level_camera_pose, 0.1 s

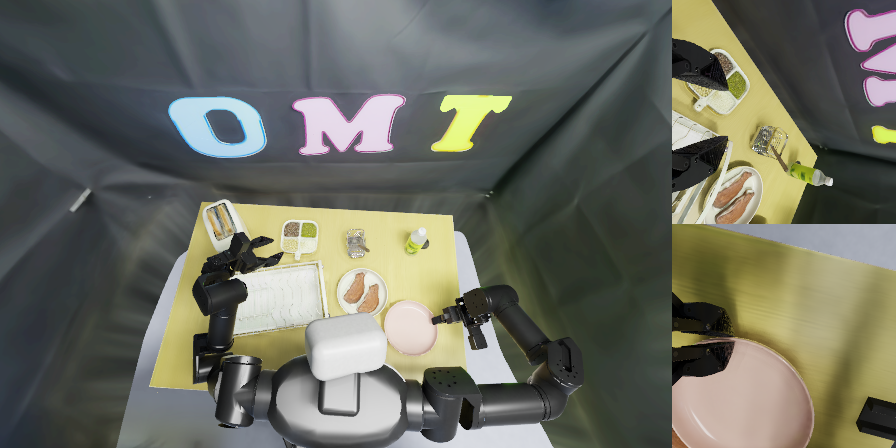R 391 1311 195, -30 95 -6, -93 -31 -19, 5. L -208 1071 417, 63 58 52, 64 0 -77, 55. Camera 1357, 0 90 43, 100 0 0
R598828299470595494407469481005 L448768354563558552564500423055

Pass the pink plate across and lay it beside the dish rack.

R598832298470595494407469481000 L448768354563558552564501423055
